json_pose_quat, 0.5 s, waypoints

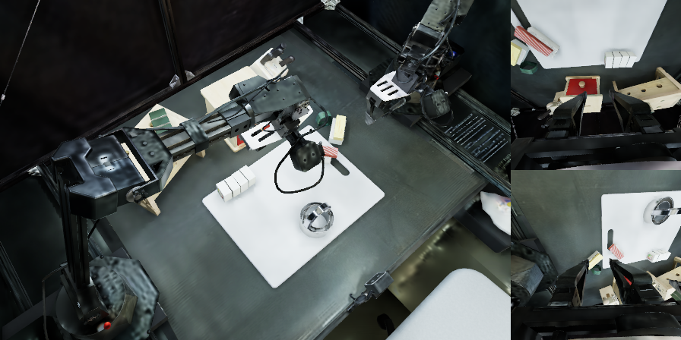R -58 -236 145, 0 21 -98, 6 98 21, 39. L 56 10 164, 31 -1 -95, 3 100 0, 44. Camera -305 331 833, 39 -33 -86, -63 -77 0
{"right": {"position": [-0.058, -0.236, 0.145], "rotation": [0.001, -0.028, -0.994, -0.106], "gripper": 0.039}, "left": {"position": [0.056, 0.010, 0.164], "rotation": [0.159, 0.016, 0.987, 0.000], "gripper": 0.044}}

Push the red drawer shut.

{"right": {"gripper": 0.040}, "left": {"position": [0.041, 0.011, 0.166], "rotation": [0.154, 0.025, 0.988, -0.004], "gripper": 0.045}}
